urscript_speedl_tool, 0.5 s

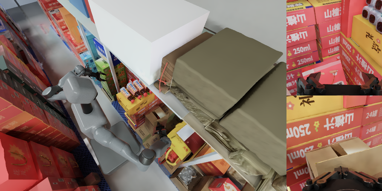R 154 1370 544, -15 53 83, 98 0 17, 0. L -429 1151 995, 80 57 17, 21 -1 -98, 89. Camera 1795, 0 84 55, 100 0 0

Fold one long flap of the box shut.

speedl(in_tool([0.000, -0.019, 0.055, 0.00, 0.00, 0.00]), a=5) # right
rq_move(255) # right
speedl(in_tool([0.000, 0.000, 0.000, 0.00, 0.00, 0.00]), a=5) # left
rq_move(0) # left
